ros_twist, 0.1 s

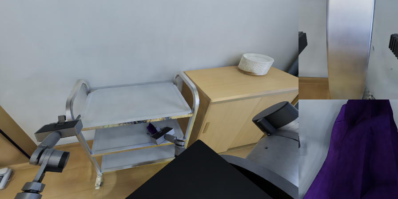R 651 -444 -259, 85 1 -52, 1 -100 -1, 84. L 790 13 59, 86 -38 -35, -40 -91 0, 73. Base. Head -37 38. Camera 129 -37 569, 64 -47 -61, -59 -81 -1

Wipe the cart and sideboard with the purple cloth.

right_twist: {linear: {x: -0.013, y: -0.007, z: 0.081}, angular: {x: 0.05, y: -0.02, z: -0.03}}
right_gripper: {position: 0.085}
left_twist: {linear: {x: -0.024, y: -0.007, z: 0.055}, angular: {x: -0.07, y: -0.05, z: -0.01}}
left_gripper: {position: 0.074}
cmd_vel: {linear: {x: 0.000, y: 0.000}, angular: {z: 0.01}}
head: {pan: 0.00, tilt: 0.00}
